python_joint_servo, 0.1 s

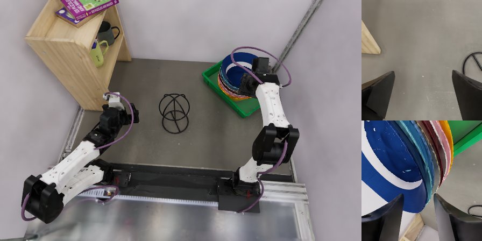R joints -1 95 88 -49 7 100, 440 -303 214, 54 -13 -83, -81 20 -56, 44. L joints -23 47 25 -2 -18 -18, 289 236 153, 92 -3 -40, 3 -99 16, 86. Camera -164 -47 958, 47 3 -88, 7 -100 0
right.servo_j([-0.023, 1.654, 1.536, -0.856, 0.123, 1.754])
right.gripper.move(0.044)
left.servo_j([-0.394, 0.813, 0.428, -0.032, -0.317, -0.314])
left.gripper.move(0.086)

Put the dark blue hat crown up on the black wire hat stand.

right.servo_j([-0.019, 1.648, 1.553, -0.877, 0.125, 1.756])
right.gripper.move(0.007)
